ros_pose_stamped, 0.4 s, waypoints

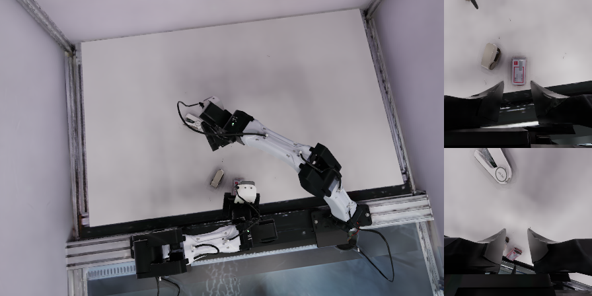R 314 66 66, 23 23 -95, 37 -92 -13, 49. L 112 30 55, 77 -8 -63, -15 -99 -5, 58. Camera 61 96 1163, 20 -3 -98, -14 -99 0
right_pose: {position: {x: 0.3142, y: 0.0659, z: 0.0656}, orientation: {x: -0.970, y: -0.179, z: -0.136, w: 0.092}}
right_gripper: {position: 0.0488}
left_pose: {position: {x: 0.1121, y: 0.0303, z: 0.0549}, orientation: {x: 0.899, y: -0.080, z: 0.429, w: 0.008}}
left_gripper: {position: 0.0575}

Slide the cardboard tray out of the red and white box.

right_pose: {position: {x: 0.2683, y: 0.0225, z: 0.0753}, orientation: {x: -0.999, y: -0.005, z: -0.038, w: 0.023}}
right_gripper: {position: 0.0477}
left_pose: {position: {x: 0.1178, y: 0.0310, z: 0.0597}, orientation: {x: 0.884, y: -0.057, z: 0.464, w: 0.019}}
left_gripper: {position: 0.0583}
